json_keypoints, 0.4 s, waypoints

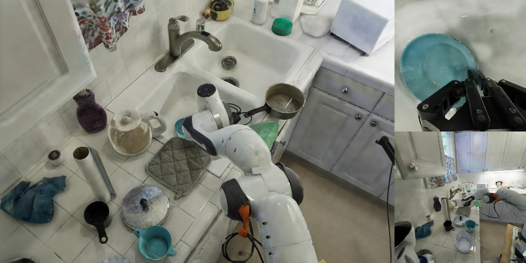R 771 -225 39, 6 -15 -99, -32 93 -16, 10. Camera 78 227 1215, 51 -28 -81, -48 -88 0
{"arm": {"points": [764.6, -207.4, 157.3, 776.2, -239.7, 41.3, 766.6, -211.3, 36.4]}}

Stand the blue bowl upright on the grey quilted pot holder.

{"arm": {"points": [764.7, -192.8, 172.7, 774.1, -219.6, 55.7, 767.7, -200.9, 52.6]}}
